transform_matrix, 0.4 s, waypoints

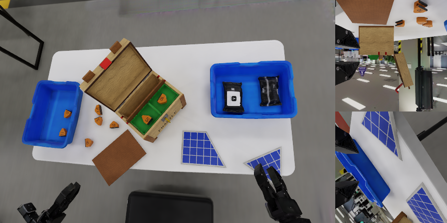R 281 -413 109, 84 20 -50, 13 83 55, 50. L 164 277 146, 85 -52 0, 0 -1 100, 24. Camera 296 -199 855, 23 18 -96, 6 -98 -17
right matrix: -0.526 0.125 0.841 0.281 0.521 0.829 0.202 -0.413 -0.672 0.545 -0.501 0.109; gripper: 0.050
left matrix: 0.523 -0.002 0.853 0.164 0.853 -0.007 -0.523 0.277 0.007 1.000 -0.002 0.146; gripper: 0.024

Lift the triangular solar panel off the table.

right matrix: -0.163 0.216 0.963 0.238 0.792 0.610 -0.003 -0.409 -0.588 0.762 -0.270 0.098
left matrix: 0.522 -0.003 0.853 0.164 0.853 -0.007 -0.522 0.277 0.008 1.000 -0.001 0.146
